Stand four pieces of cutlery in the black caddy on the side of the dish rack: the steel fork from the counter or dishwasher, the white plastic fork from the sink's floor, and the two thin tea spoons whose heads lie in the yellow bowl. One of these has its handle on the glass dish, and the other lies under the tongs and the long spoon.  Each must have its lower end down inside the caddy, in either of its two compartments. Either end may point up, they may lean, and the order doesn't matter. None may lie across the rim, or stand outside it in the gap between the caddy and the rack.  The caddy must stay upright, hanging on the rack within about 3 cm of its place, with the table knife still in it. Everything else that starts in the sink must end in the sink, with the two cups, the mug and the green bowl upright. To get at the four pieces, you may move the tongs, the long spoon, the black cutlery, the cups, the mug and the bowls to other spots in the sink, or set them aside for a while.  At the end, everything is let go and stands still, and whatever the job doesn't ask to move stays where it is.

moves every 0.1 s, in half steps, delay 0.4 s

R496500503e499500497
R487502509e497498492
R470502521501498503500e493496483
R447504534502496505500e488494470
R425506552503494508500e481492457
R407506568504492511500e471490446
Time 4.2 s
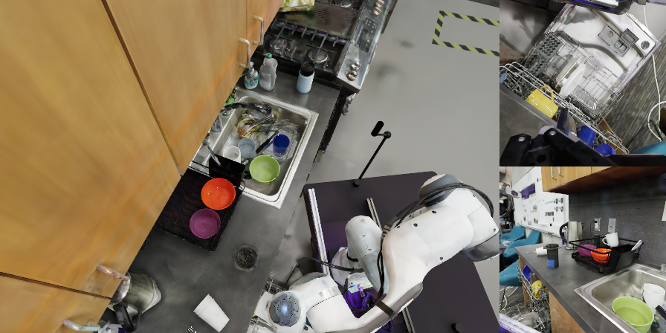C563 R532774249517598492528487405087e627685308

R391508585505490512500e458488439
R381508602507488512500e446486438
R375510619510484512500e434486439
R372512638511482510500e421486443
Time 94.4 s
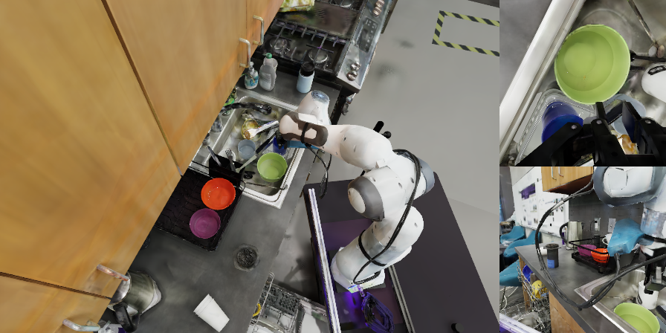C563 R535803427470595496405470492023e589686329

R522530596486556506500
R520536595486554506500
R518540596486554506500
R517544593486554506500
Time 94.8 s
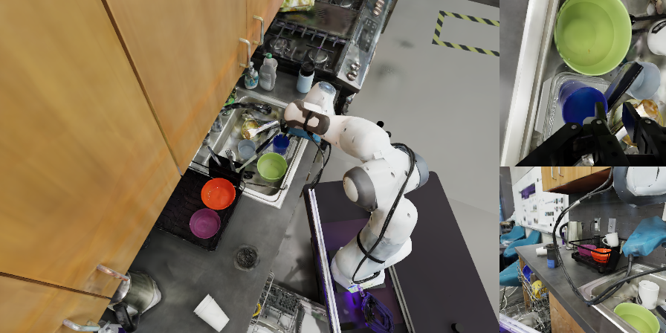C563 R539803438468595499406468515023e588689335

R515548592486554506500
R511554590487556505500
R510558588487556505500
R505566585487556505500
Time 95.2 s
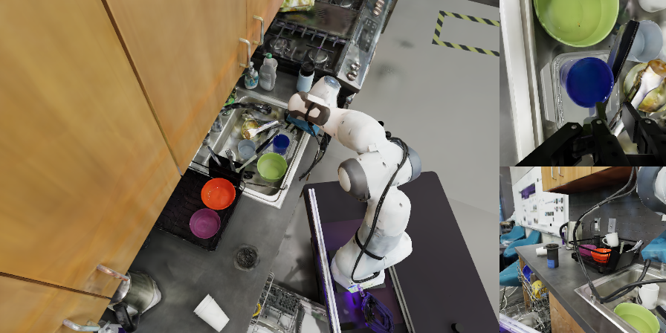C563 R543805450465594502415467541023e587693343

R501570583488556505500
R499574575491554505500
R497574565492550503500
R495568555492542503500
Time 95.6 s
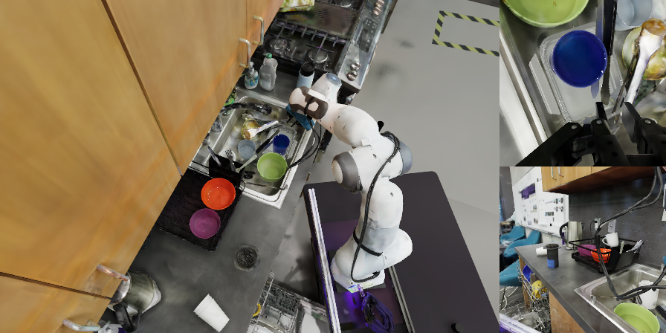C563 R546810462463593506431469566023e585699352

R493550541495530502500
R494544535497526501500
R494538530499524502500
R494538526500522500500
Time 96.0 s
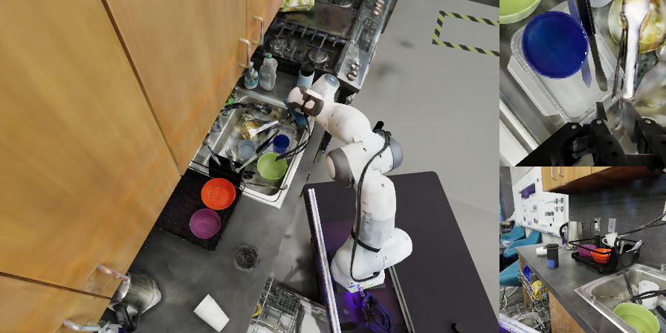C563 R546817470463592509448471581023e583705358

R496538522498520499500
R496540522498520499500
R496538522498518499500
R497538523500518500500
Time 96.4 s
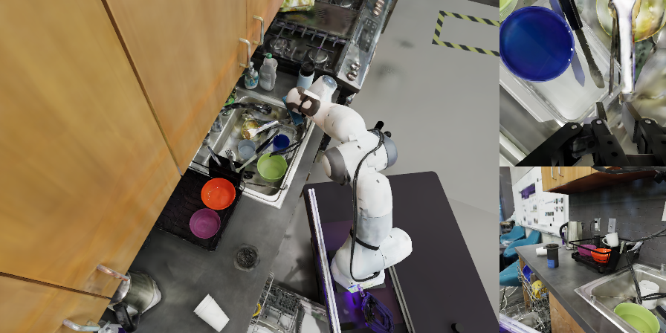C563 R545822474463592511460474588023e581709361

R499536520500516500500
R498530517500514500500
R500526513500510500500
R501522512500508500500
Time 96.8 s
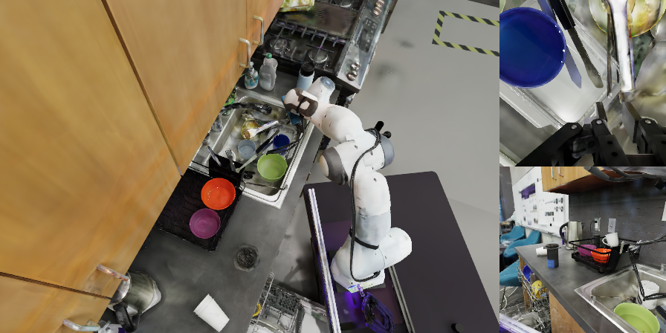C563 R545825476464592512466475590023e580711363

R501520512501508498500
R502520510501506498500
R500520509501506498500
R501520507
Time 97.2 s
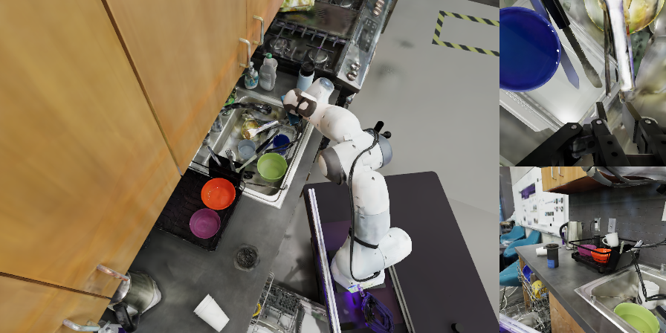C563 R544826477464592512469475592023e579713364

R501514507
R500508504
hold
R500496500
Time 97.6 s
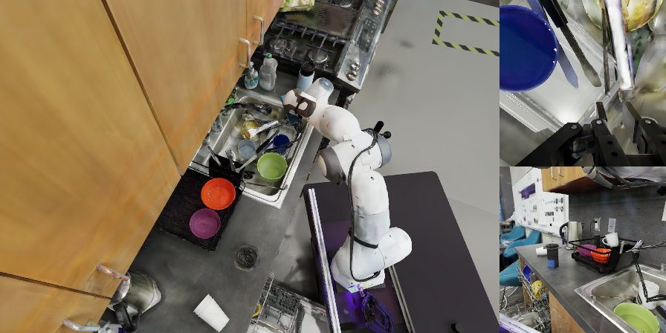C563 R544828477464592513470475592023e579713364

R500494500
R501496498
R500498496
R500498496
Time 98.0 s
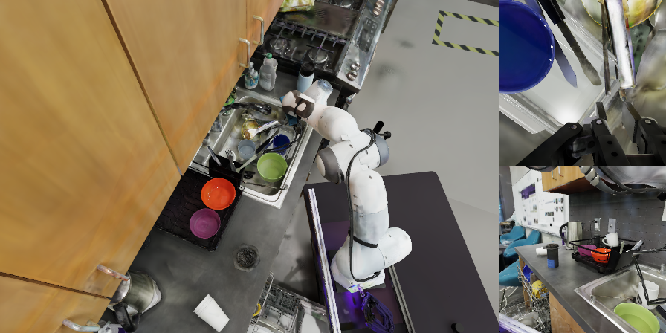C563 R545830478465593514471475593023e578715365

R500498496
R500498496
R500498496
R500498496
R500498496
R500498496
R500498496
R500498496
R500498496
R500498496
R491510496
R481520497
R471530499
R465540503
R474536507
R480538514
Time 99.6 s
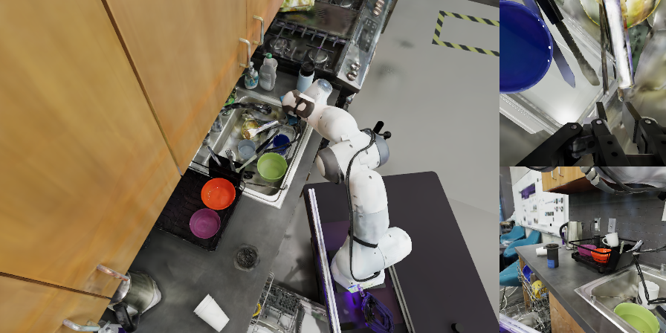C563 R544829478465593514471475592023e578715365

R483538521
R489530523
R488530525
R487530527
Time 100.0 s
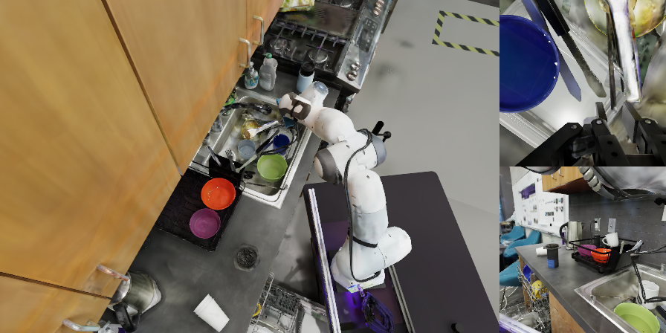C563 R540833476465593512470477593023e576716365

R485526526
R485526526
R485528526
R486528524
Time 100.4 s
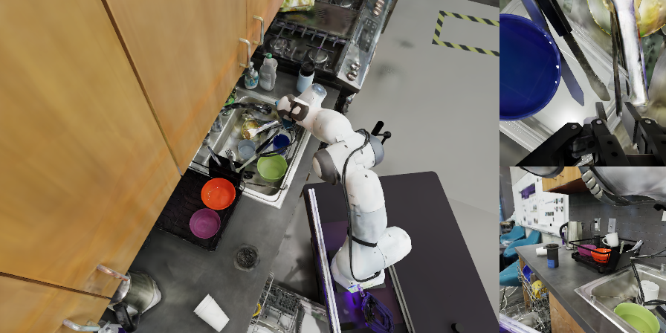C563 R540836476465593512470477593023e576717366

R486528524
R489524523
R489522523
R489518522
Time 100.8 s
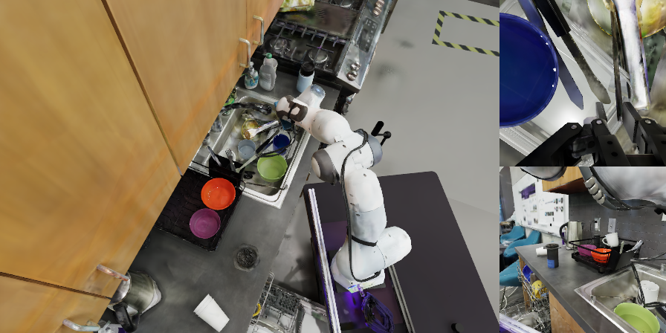C563 R539838476465593512470477593023e575719367

R492516521
R492514521
R492514521
R493512519
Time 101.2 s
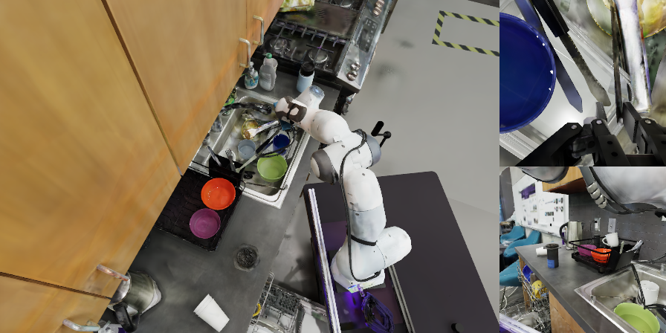C563 R538839477465593512470477593023e575720368

R496510513
R498506508
R500500504
R502496501
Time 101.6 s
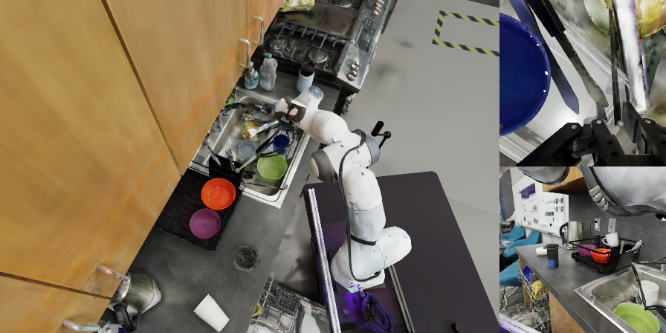C563 R538840478465593513471476593023e574721368

R503496499
R502496496
R500498496
R500498496
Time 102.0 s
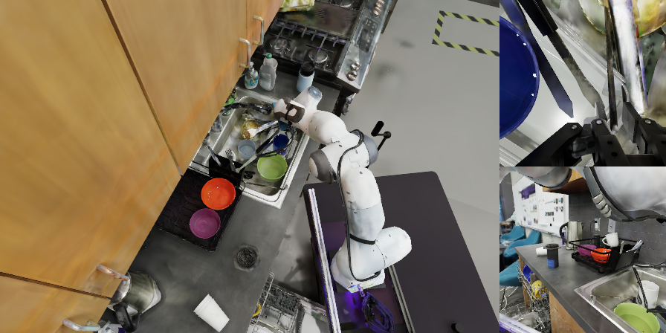C563 R537842480465593514471475592023e574723369

R500498496
R501498494
R501498494
R501498494
R503498495
R503498495
R503498495
R503498495
R503498495
R503498495
R502498496
R502498496
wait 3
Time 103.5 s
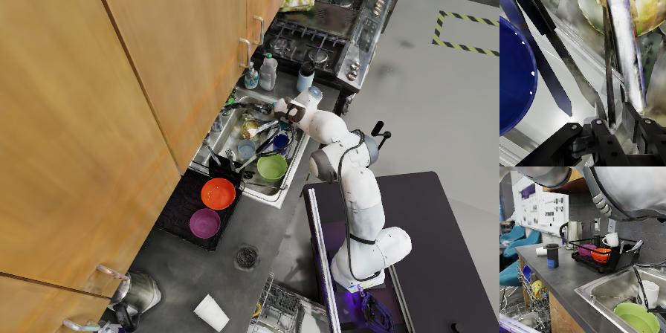C563 R537841480465592514472475593023e575723369

hold
hold
R500500500500498500476
R500500500500498500476
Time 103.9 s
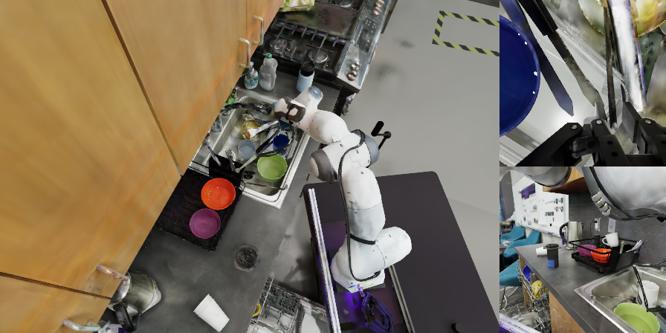C563 R537841479465592514472475593023e575723369

R499500502500498500479
R501500503500498500489
R501500503500498500492
R501500503500500500492
R501500503500500500492
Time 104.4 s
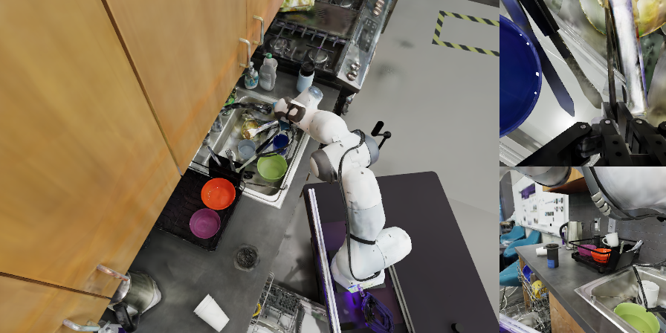C563 R537841479464592514471475593009e575723369

hold
hold
hold
hold
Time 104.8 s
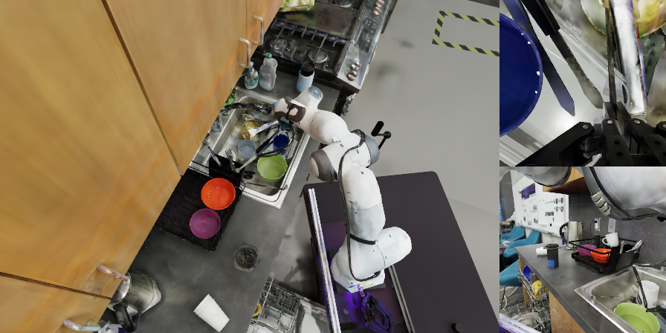C563 R537841479464592513471475592007e575723369

R509492500501500498492
R519482498501498494492
R527474495502498492492
R530468493503498490492
R533466487503498490492
R534466481502498487492
R536464477502498487492
R537460474502498487492
R540452473501500489492
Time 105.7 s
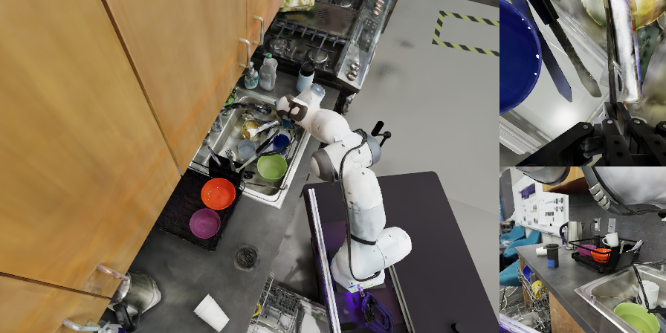C563 R540838480466593514469475592007e575721368

R542448474500500491492
R544440475499500493492
R544434475
R543426476498502499492
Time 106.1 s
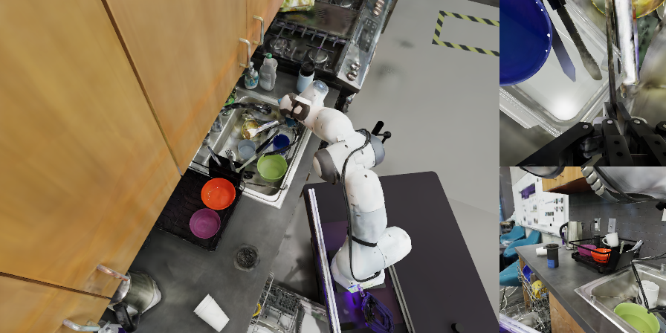C563 R546833480470594515467475591007e576717366

R543420476499502502492
R530442479
R519466480
R508488484
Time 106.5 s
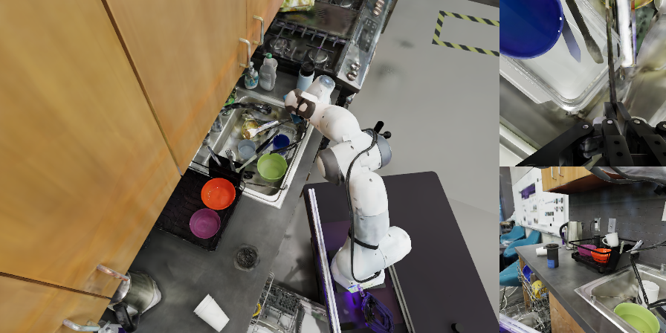C563 R552825479472595515466476591007e578712363

R503502486
R501506489
R500506491
R498502495
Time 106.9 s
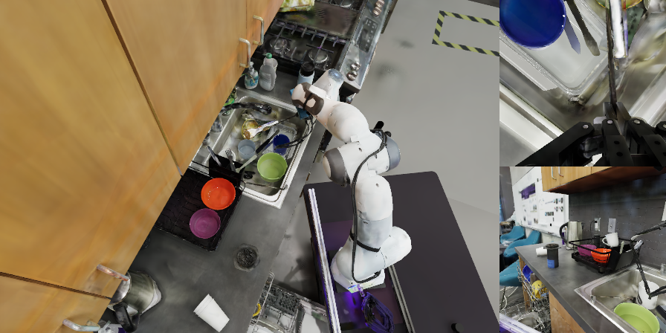C563 R557815477471594515467475591007e581706358

R497498496
R496496500
hold
hold
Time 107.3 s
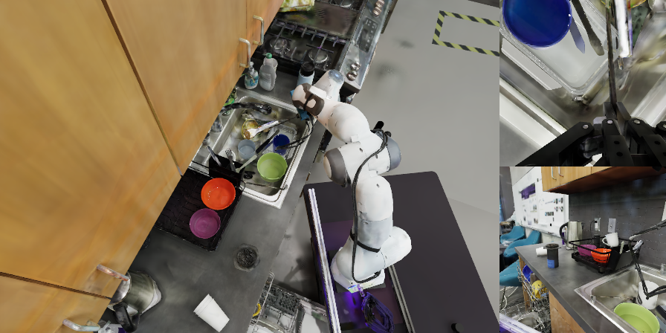C563 R557815476471595514467476591007e581706358

R503502504
R504502502
hold
hold
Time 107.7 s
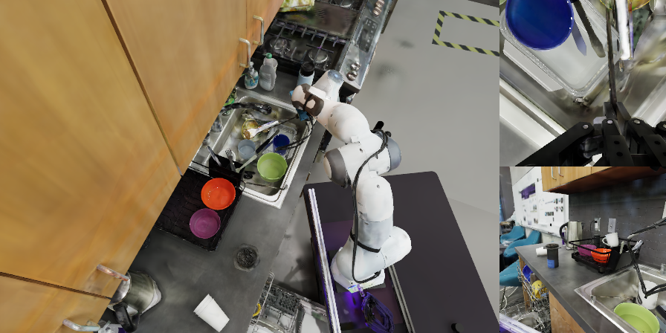C563 R557815475471595514466476591007e581705358

hold
hold
R497462474501498498492
R495426446502498496492
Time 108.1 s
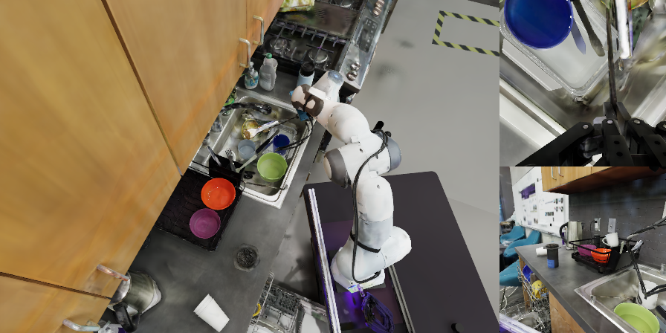C563 R557815476471595515466476591007e581705357

R490390421504496495492
R483370403504496495492
R477362393504496495492
R475366387503496495492
R471372388503496495492
R470376389503496495492
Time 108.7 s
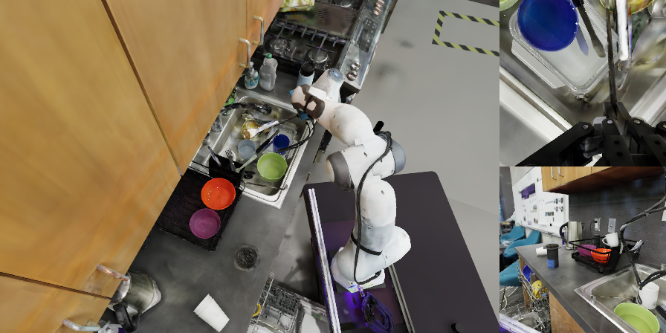C563 R556806471474595516464475590007e582699351

R466380392504496493492
R463380393504496493492
R458382395504494491492
R453384397505494489492
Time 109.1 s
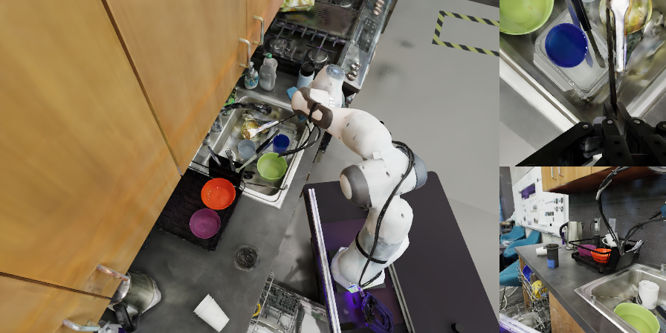C563 R552786458477595520460473588007e587688334

R446386398508492488492
R440390399509492487492
R434398398511490483492
R431404399511490481492
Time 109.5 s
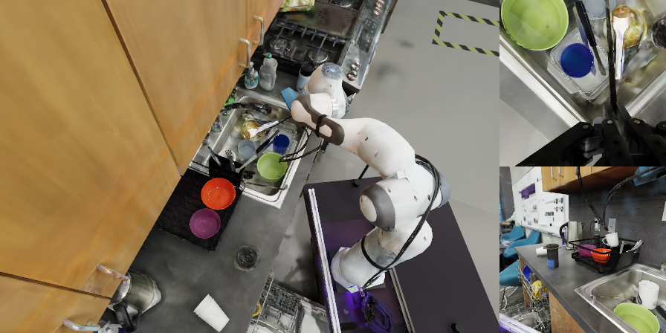C563 R546768444481596522456471585007e595683319

R431426408512490479492
R435446419512490479492
R439462430512490479492
R459478456509494487492
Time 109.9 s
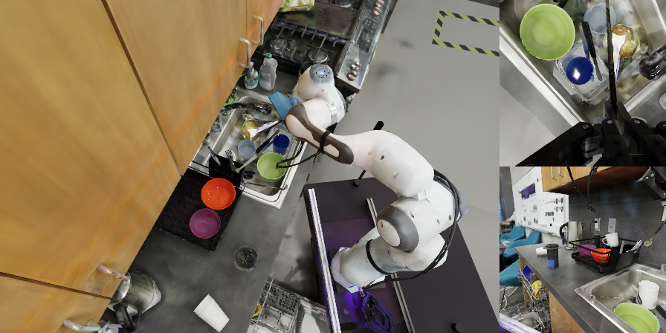C563 R537754432486595526450470581007e601681308

R458494459510492485492
R452508456511490481492
R447514454513490478492
R442530451512490479492
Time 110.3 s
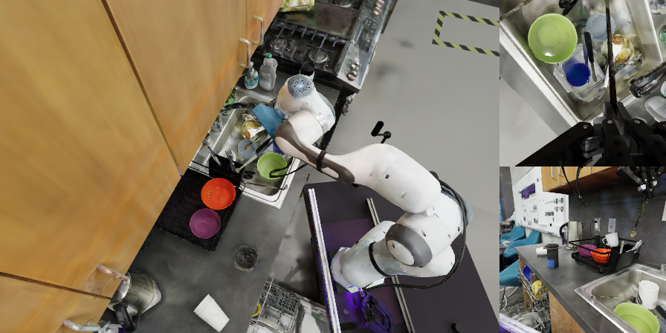C563 R525743417493594534441469575007e604681300

R443542457512490479492
R455554469509494487492
R462562481504496491492
R466566492
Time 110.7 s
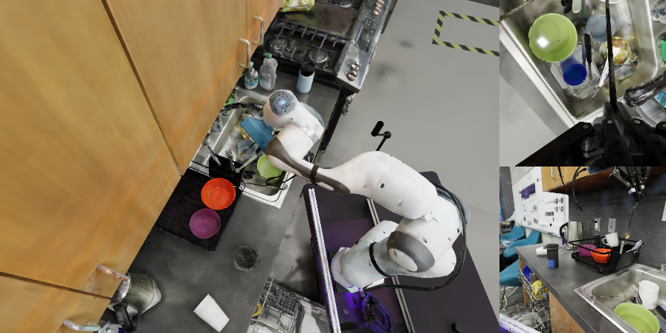C563 R518744411499592540434469569007e603681298

R468566498
R466566497
R467566495
R465566494
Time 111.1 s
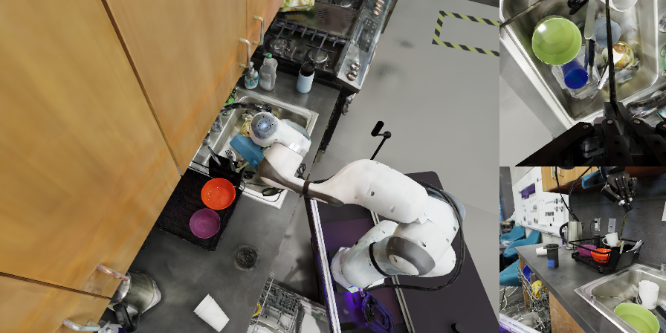C563 R512752404504590544429471565007e601681298

R465564494
R470550497
R475538501
R481522506
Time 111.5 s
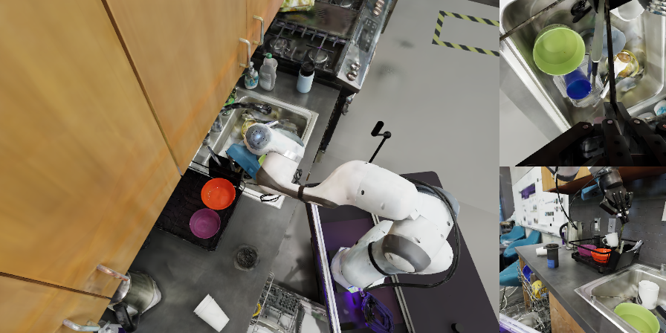C563 R509761402505590544429472564007e598681300

R485512508
R487506509502502501516
R488504510502502501516
R488502510502502501516
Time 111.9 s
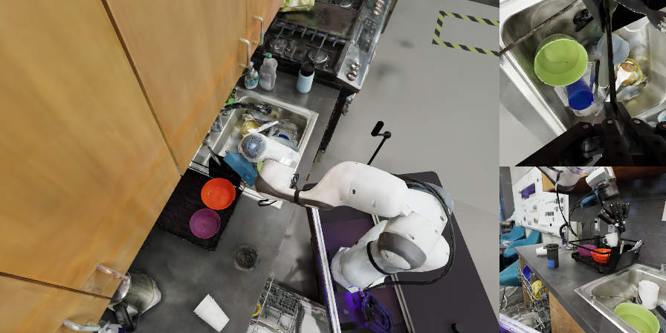C563 R506769400505590544429472564007e596681301

R488502510499502502507
R488502510
R488502510
R491500509
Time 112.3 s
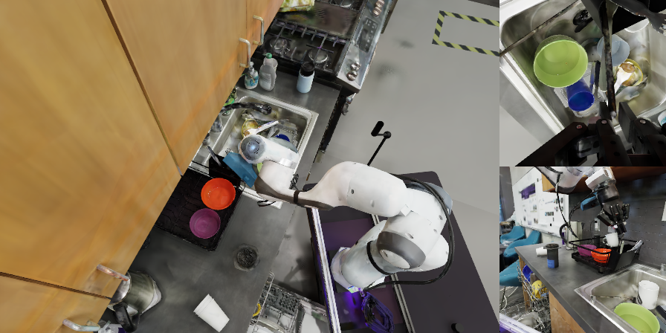C563 R506770400505589545429472564019e596681302

R491498509
R493498505
R496498503
hold
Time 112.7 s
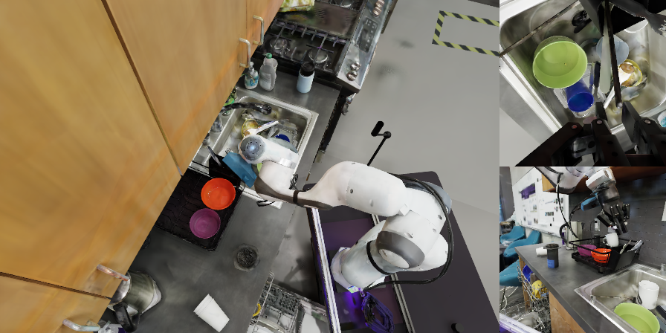C563 R505770400504589545429471565023e595681302

R505482494
R512466490
R517450488
R526440484
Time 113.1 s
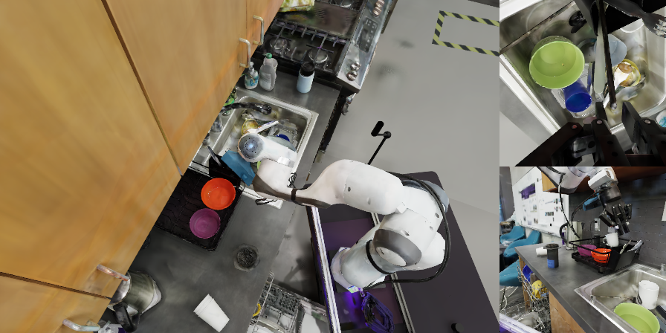C563 R504770401504589545430471565023e594681303

R546440502499498497508
R562446524499498497508
R577454542497498496506
R564470534
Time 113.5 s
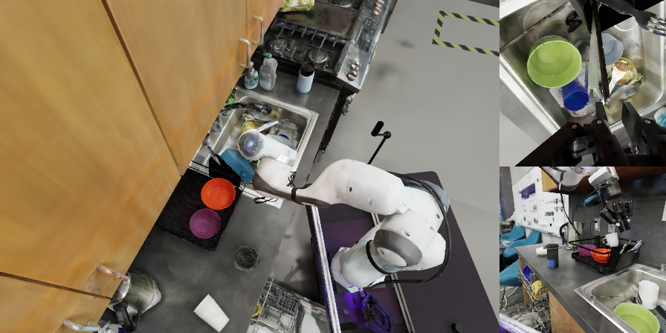C563 R504767402504589545431470565023e595681302

R563486540
R561500543496496498500
R565508554
R550510543
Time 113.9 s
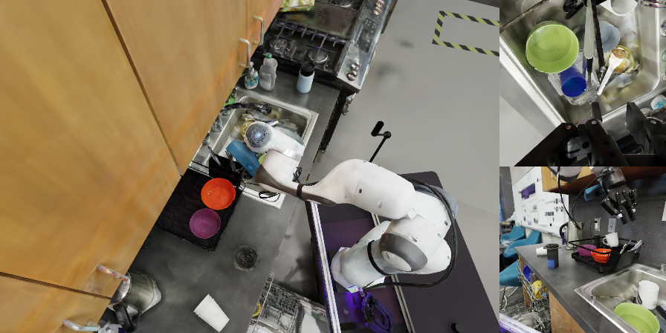C563 R510759407504589546431469565031e598681300

R546524547496496500500
R542536550495494502500
R547546559494494504500
R539540548496494505500
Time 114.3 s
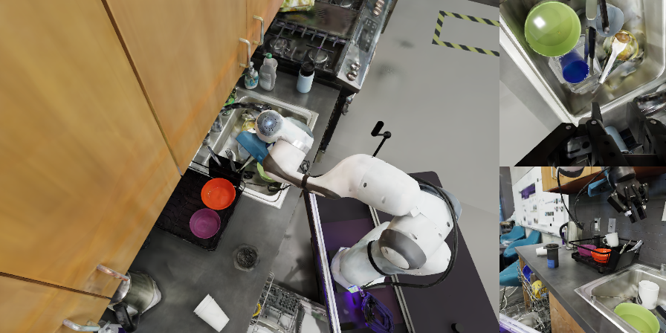C563 R519758415505589546431470566031e598681301

R537546547494494508500
R534550548493494510500
R538556554491494513500
R532546543493494510500
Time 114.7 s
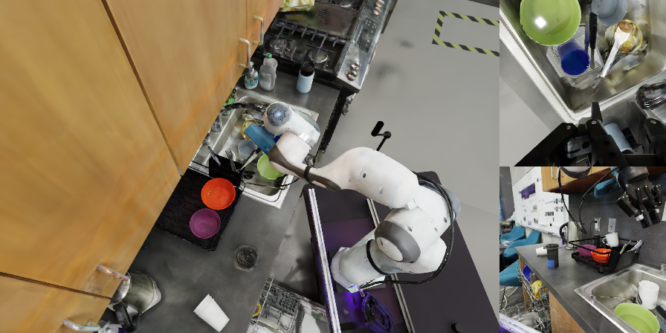C563 R525761423505589545431471566031e597681304

R529550545492494512500
R524554547488492514500
R525562554487492518500
R522550546491494513500
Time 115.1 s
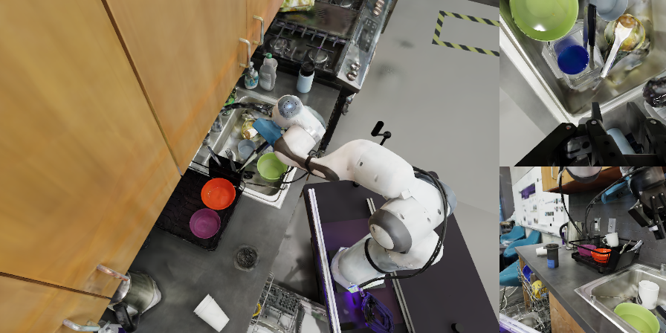C563 R530768432500591542432469566031e596681309

R519552552490494515500
R513556555489494517500
R514562563488492521500
R514550554492492516500
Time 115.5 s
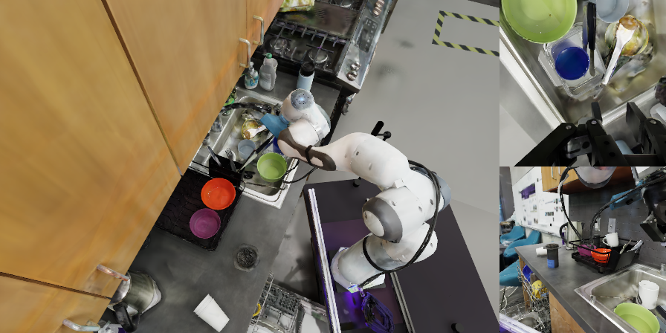C563 R534776439492593537434468567031e594682315

R510556556492492516500
R506560556489494517500
R503566562488492521500
R504552551490494515500
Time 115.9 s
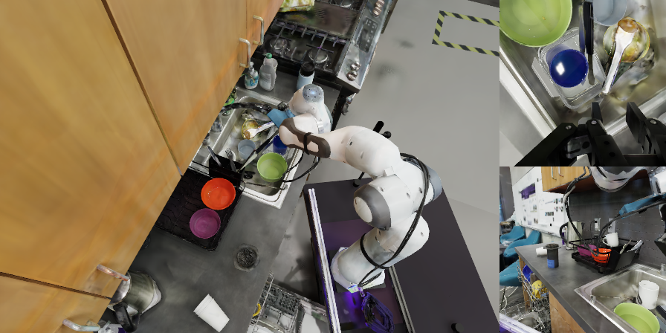C563 R537784446483593531436465569031e590684323

R498558550489492517500
R490562548485492522500
R484568550483490525500
R488554543488492521500
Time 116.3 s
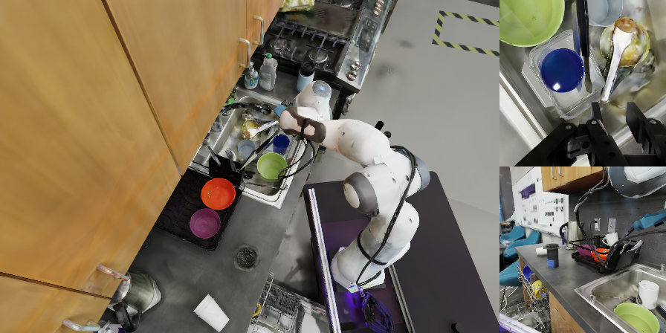C563 R538793454473593526439463570031e587688333

R484558546488492521500
R473562545486490524500
R467568549484490528500
R473554540488492521500
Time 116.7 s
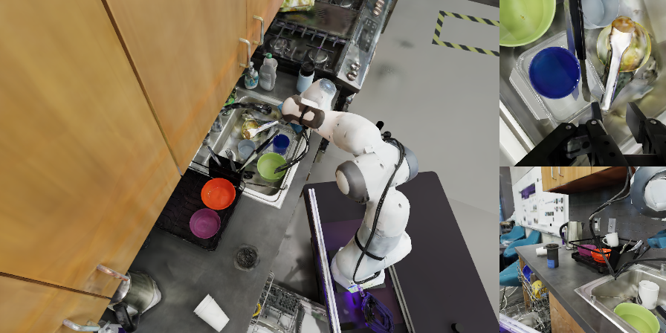C563 R539801460465591521441461571031e585693342

R471558541487492522500
R458560540486492524500
R452562539486490529500
R460552536489492523500
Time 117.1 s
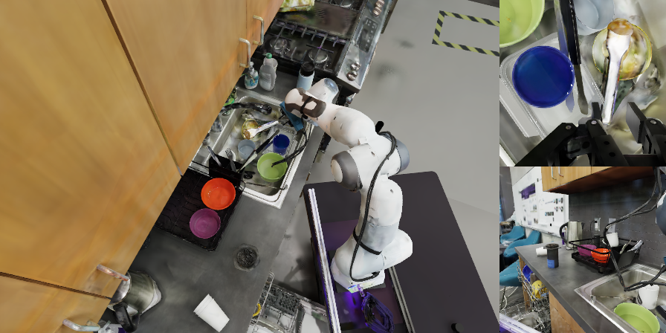C563 R537810465455588514444460573031e584700353

R462548532490492520500
R461538525491492518500
R459530520494492517500
R463524515495494515500
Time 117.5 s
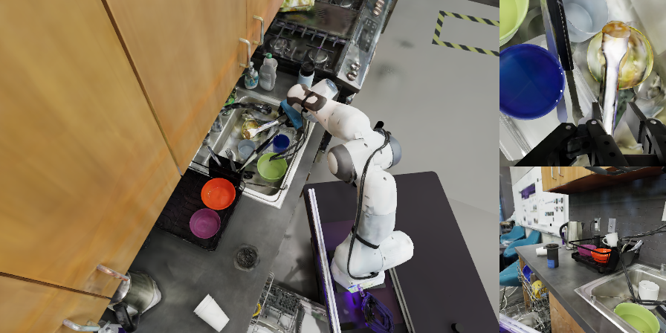C563 R533820471445583507448460575031e585710363

R470520512496494513500
R473514509497494512500
R477510506496494509500
R479510506496494507500
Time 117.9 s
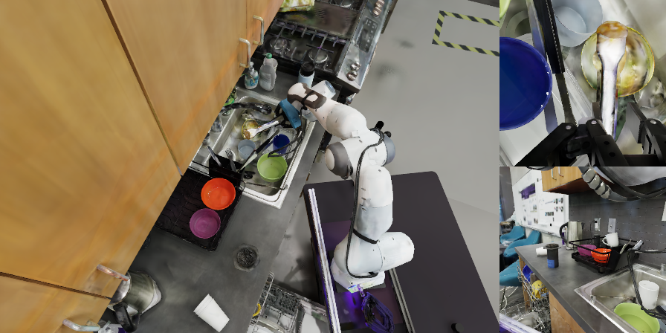C563 R529828475438578501450459576031e586719370

R480510504496494507500
R479510503496494507500
R482506500496496507500
R486502497497496505500
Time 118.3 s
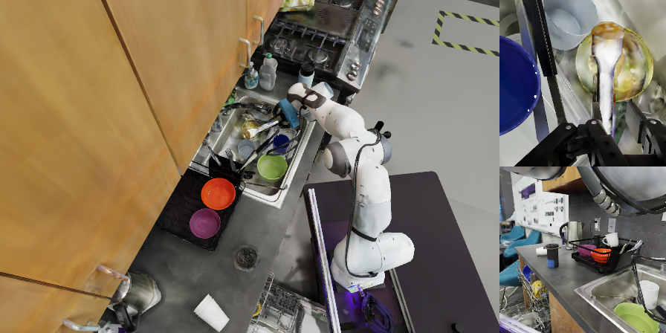C563 R526831477434575499452458577031e586725374

R488498497
R492496494
R492494494
R491494491
